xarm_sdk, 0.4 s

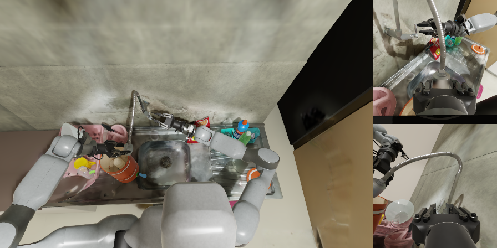R 565 155 485, 32 93 17, 84 -36 40, 29. L 383 280 458, 24 -67 -70, -82 -52 22, 49. Camera 31 -9 1378, 47 -3 -88, -4 -100 1
right.set_servo_cartesian([565.4, 154.8, 484.8, 66.9, -64.4, -177.9])
right.set_gripper_position(277)
left.set_servo_cartesian([383.3, 279.7, 458.2, 162.6, -42.6, -45.5])
left.set_gripper_position(467)

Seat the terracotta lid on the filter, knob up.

right.set_servo_cartesian([528.8, 53.3, 466.6, 85.1, -70.6, -199.5])
right.set_gripper_position(273)
left.set_servo_cartesian([396.3, 196.6, 454.9, 165.3, -46.7, -37.9])
left.set_gripper_position(342)
